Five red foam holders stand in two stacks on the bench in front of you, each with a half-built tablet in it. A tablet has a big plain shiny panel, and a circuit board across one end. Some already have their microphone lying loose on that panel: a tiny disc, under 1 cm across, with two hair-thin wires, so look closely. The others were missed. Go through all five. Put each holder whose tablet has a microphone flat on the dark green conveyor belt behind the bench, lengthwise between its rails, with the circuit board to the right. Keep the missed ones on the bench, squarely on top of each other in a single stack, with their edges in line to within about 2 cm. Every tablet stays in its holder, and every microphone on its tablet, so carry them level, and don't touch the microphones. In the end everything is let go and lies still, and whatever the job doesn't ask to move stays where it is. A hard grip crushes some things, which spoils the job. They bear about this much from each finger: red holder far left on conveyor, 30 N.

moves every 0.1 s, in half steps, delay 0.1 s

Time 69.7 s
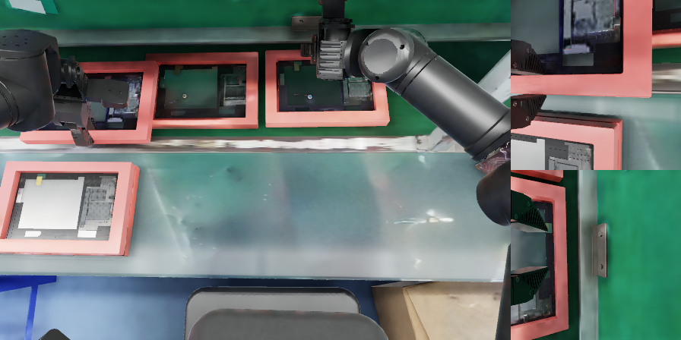C572 R530682381502582558600500498045e581617280 L390693336475597500499500400024e392583269

L457514545
L444516554
L462510535
L464514533
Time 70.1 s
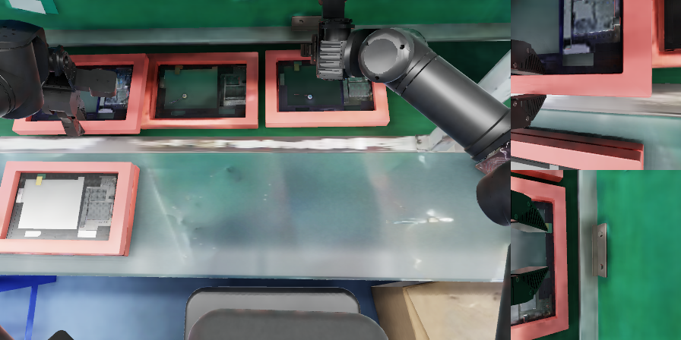C572 R530682381502582558600500498045e581617280 L382696344475597500499500400024e395590273

L459522541
L455524541
L466536529
L479548520
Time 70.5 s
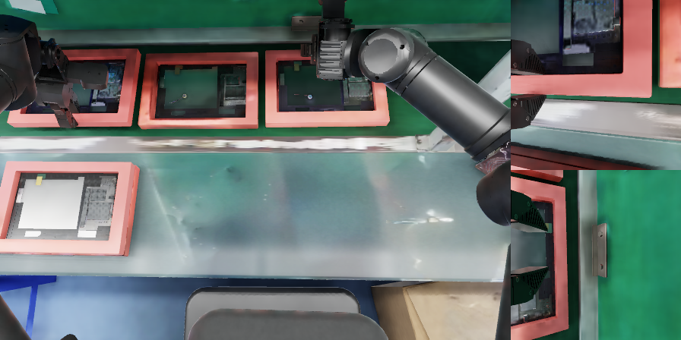C572 R530682381502582558600500498045e581617280 L375701351475597500498500400024e399599277

L489542509
L494528504
L496514504
L498508502
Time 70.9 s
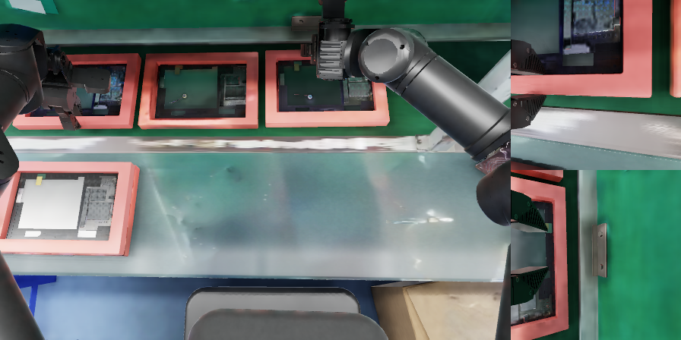C572 R530682381502582558600500498045e581617280 L374708351474597500499499400024e402606279

L498502504502502500518
L500502502502502500518
L500500500500500500515
L496500496498498500507
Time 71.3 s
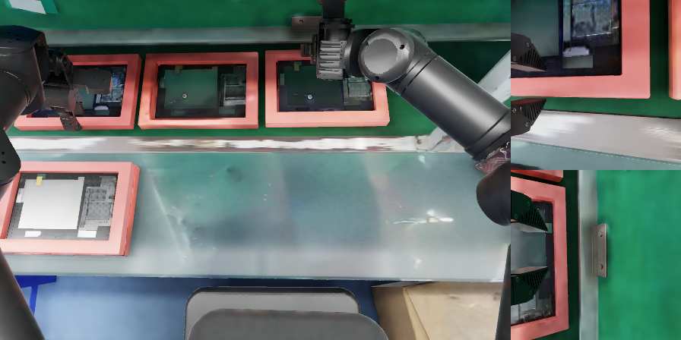C572 R530682381502582558600500498045e581617280 L374708352475597501498501400039e402607279

L496494496
L500488498
L500450498500500500540
L494420496500500502540
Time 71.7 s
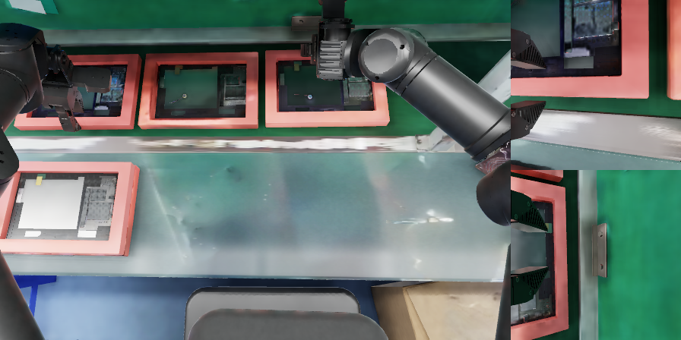C572 R530682381502582558600500498045e581617280 L374705352475597500498500400049e401603278

L496416502500500500537
L498432500500500500519
L496464496500500500509
L496488496
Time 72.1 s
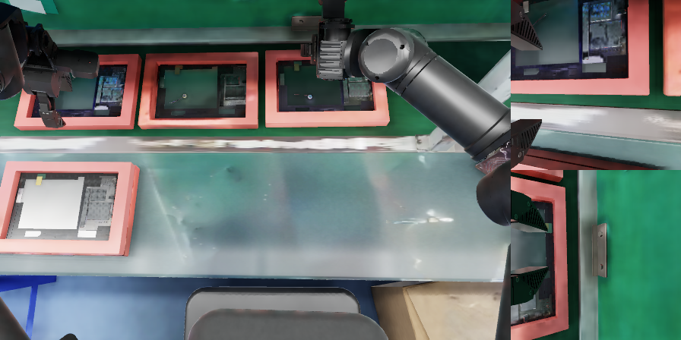C572 R530682381502582558600500498045e581617280 L375691353475597502498501400085e398595276

L496502494
L496502494
L496502494
L496502494
L498502496
hold
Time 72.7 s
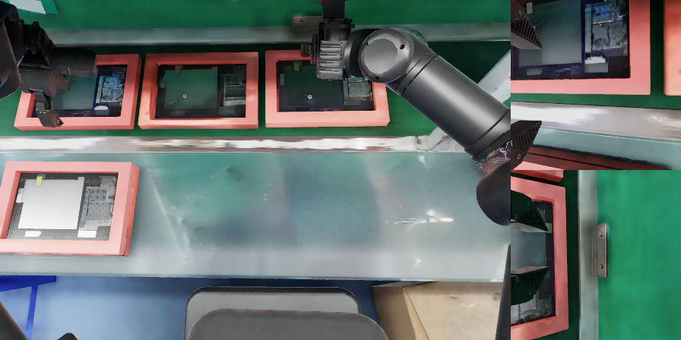C572 R530682381502582558600500498045e581617280 L374691352475597501498501400086e398594276

hold
hold
hold
hold
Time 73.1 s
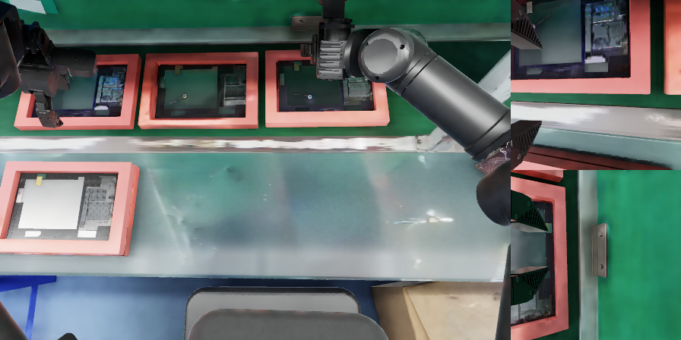C572 R530682381502582558600500498045e581617280 L374691352475597501498501400086e398594276

hold
hold
hold
hold
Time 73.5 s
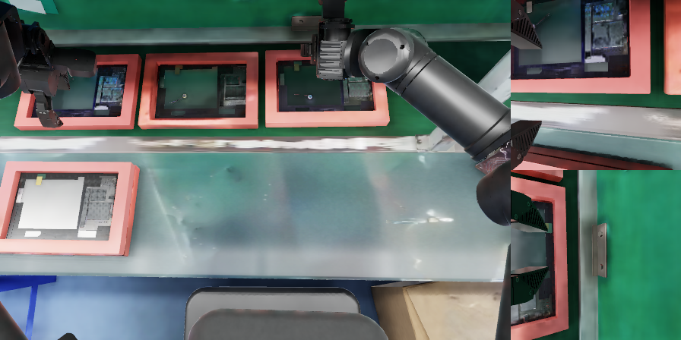C572 R530682381502582558600500498045e581617280 L374691352475597501498500400086e398594276

hold
hold
hold
hold
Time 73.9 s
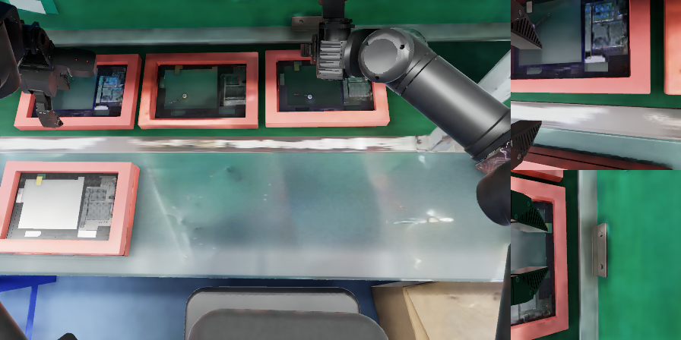C572 R530682381502582558600500498045e581617280 L374691352475597501498500400086e398594276

done
